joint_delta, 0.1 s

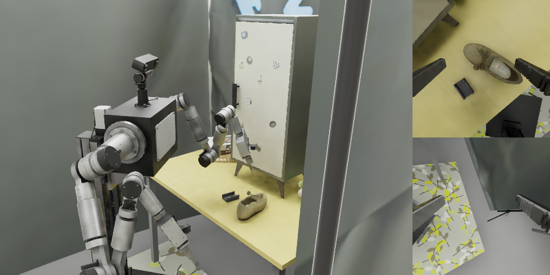R joints 119 -59 -74 -141 48 134 -16, 390 -390 254, 55 3 -83, 52 -79 32, 92. L joints -113 -86 122 -137 2 140 -37, 476 382 241, 36 11 -93, 16 -99 -6, 92. Torso joints 643. Base. Camera 649 -1272 991, -22 91 -34, 97 24 0

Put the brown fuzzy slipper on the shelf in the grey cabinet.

L560482642519669463390500 B500500500
